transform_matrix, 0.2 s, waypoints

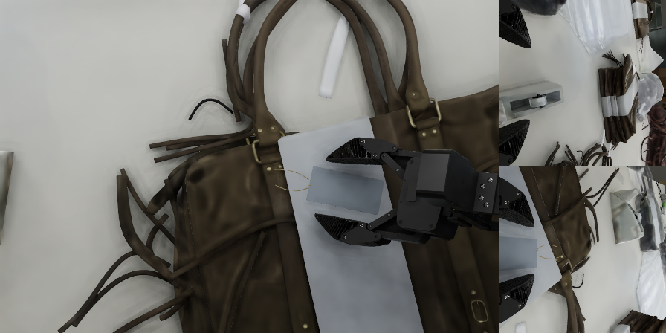R 352 -135 91, 20 80 -56, 96 -28 -7, 66. L 270 440 255, 75 -32 -58, -40 -92 -1, 92. Camera 288 -103 906, 12 7 -99, -7 -99 -8
right matrix: 0.214 0.957 0.195 0.352 0.526 -0.282 0.802 -0.135 0.823 -0.069 -0.564 0.091; gripper: 0.066
left matrix: 0.526 -0.401 0.750 0.270 -0.240 -0.916 -0.321 0.440 0.816 -0.011 -0.578 0.255; gripper: 0.092

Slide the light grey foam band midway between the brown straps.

right matrix: 0.215 0.957 0.197 0.351 0.526 -0.283 0.802 -0.133 0.823 -0.069 -0.564 0.083
